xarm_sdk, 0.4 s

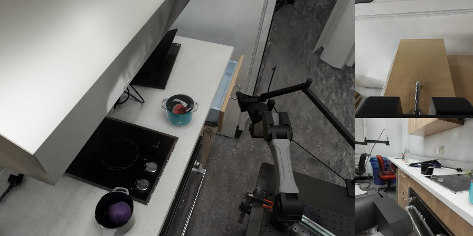R 452 -499 -110, 73 -68 9, 7 -5 -100, 8. Camera 68 515 883, 40 -52 -75, -79 -61 0
arm.set_servo_cartesian([452.3, -499.4, -110.1, -84.8, 0.7, -132.7])
arm.set_gripper_position(88)

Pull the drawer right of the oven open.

arm.set_servo_cartesian([377.5, -520.5, -111.8, -86.0, 0.1, -132.7])
arm.set_gripper_position(0)
